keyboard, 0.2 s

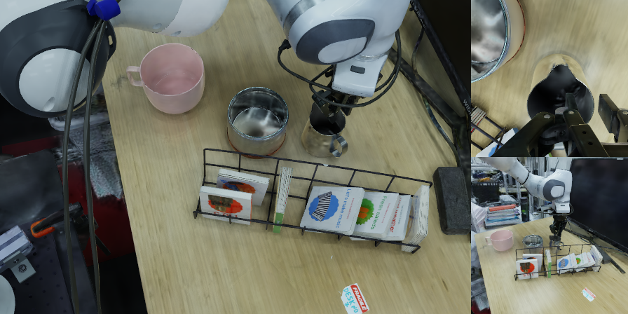R 193 869 542, -2 100 -2, 87 3 50, 30. Camera 957, 0 89 46, 100 0 0

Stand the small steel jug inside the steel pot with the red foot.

> f4 x3
